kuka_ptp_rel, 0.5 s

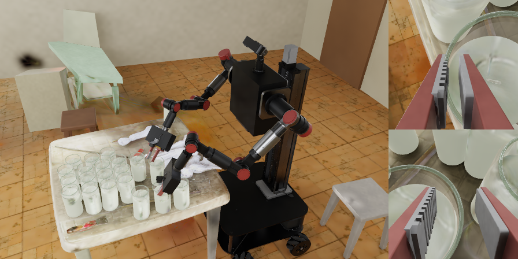R joints 155 -116 -96 -44 0 67 -7, 611 49 153, 60 36 -71, 51 -86 0, 28. L joints -133 -91 110 -84 -12 95 -5, 629 294 144, 46 -16 -87, -32 -95 0, 7. Camera 875 1408 1265, -29 -77 -56, -94 35 0

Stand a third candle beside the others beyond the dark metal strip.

R: PTP_REL {A1 -0.84, A2 -0.09, A3 -0.21, A4 0.21, A5 -0.23, A6 -0.92, A7 0.02}
R: GRIP(27.9)
L: PTP_REL {A1 0.00, A2 -0.04, A3 0.07, A4 0.43, A5 0.04, A6 -0.43, A7 0.01}
L: GRIP(0.0)
